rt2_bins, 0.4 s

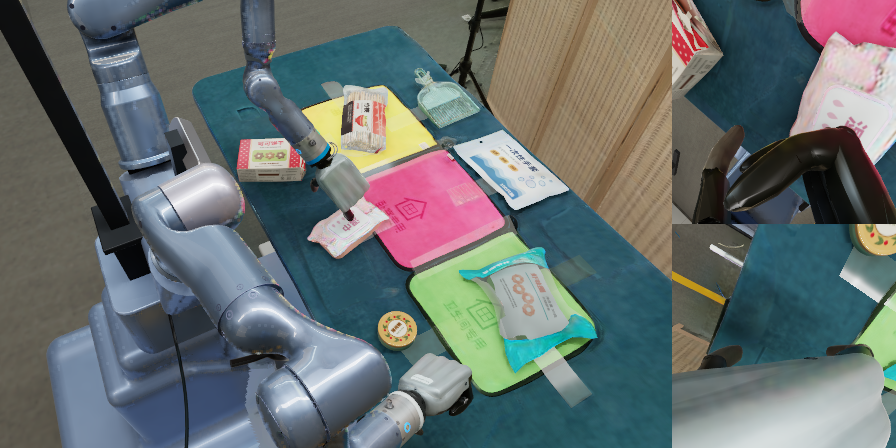R 260 -427 92, 3 1 -100, 88 48 3, 85, tips -13 76 136, -19 148 143, -28 81 97, -43 83 85, -58 80 72. L 313 57 68, -22 35 -91, 49 -77 -41, 76, tips 13 77 136, 23 142 144, 37 80 103, 46 81 82, 59 86 68. Camera -12 -623 934, 28 56 -78, 89 -45 0

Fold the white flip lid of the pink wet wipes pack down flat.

0 128 128 128 128 128 128 33 128 128 128 128 128 128 128 128 128 128 128 128 128 128 128 146 146 161 128 128 128 70 128 128 128 128 128 128 128 128 128 128 128 128 128 128 128
